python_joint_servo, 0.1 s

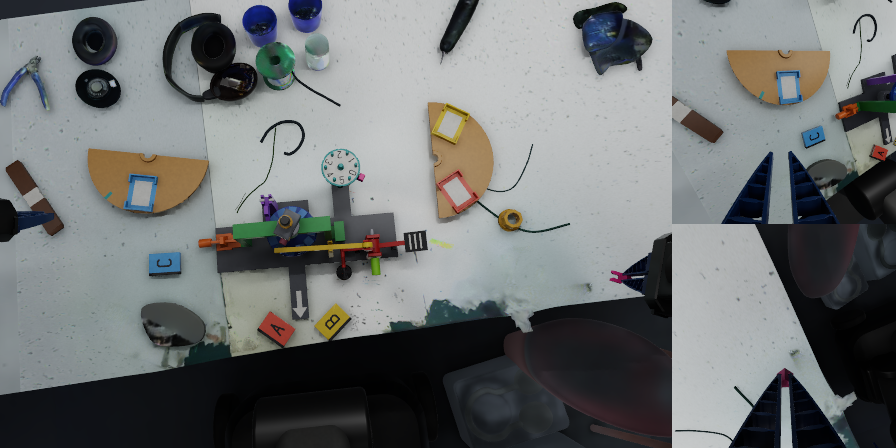R joints 6 -63 -14 -84 -64 85 9, 230 -535 94, 0 2 -100, -92 38 1, 7. L joints -46 81 -51 -77 -67 -61 -72, 414 364 177, 20 -36 -91, -28 -91 30, 15. Camera 241 -57 859, 17 -2 -99, -11 -99 0
right.servo_j([0.106, -1.093, -0.249, -1.471, -1.117, 1.487, 0.155])
right.gripper.move(0.007)
left.servo_j([-0.804, 1.407, -0.896, -1.339, -1.164, -1.060, -1.263])
left.gripper.move(0.015)

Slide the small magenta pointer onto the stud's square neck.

right.servo_j([-0.010, -1.047, -0.158, -1.458, -1.113, 1.513, 0.261])
right.gripper.move(0.000)
